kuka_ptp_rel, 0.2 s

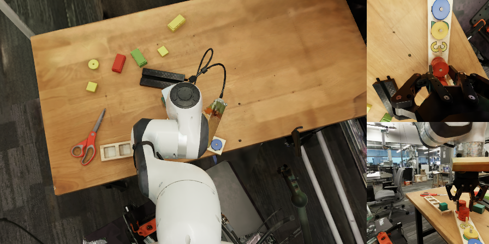R joints -26 -17 3 -158 3 142 -68, 351 -151 57, 1 0 -100, -66 75 -1, 37. Camera 119 -40 1118, 23 -11 -97, -44 -90 0

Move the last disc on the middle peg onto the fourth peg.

GRIP(0.1)
